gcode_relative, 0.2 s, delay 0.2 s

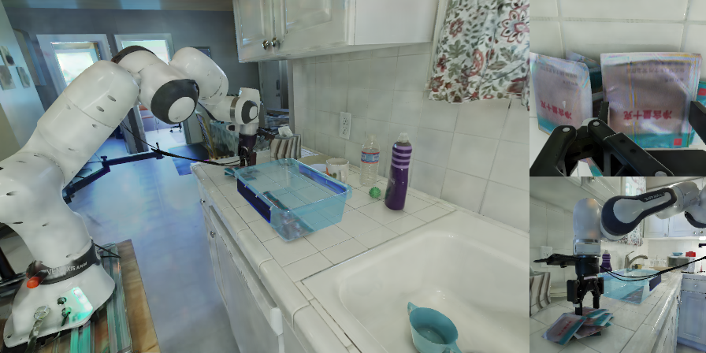R 638 276 32, -11 11 -99, -9 -99 -10, 76. Camera 156 -695 438, 47 79 -38, 84 -53 -7

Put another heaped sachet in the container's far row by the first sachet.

G91 G1 X0.0 Y0.0 Z0.0 A0.0 B0.0 C-0.2 S55.7
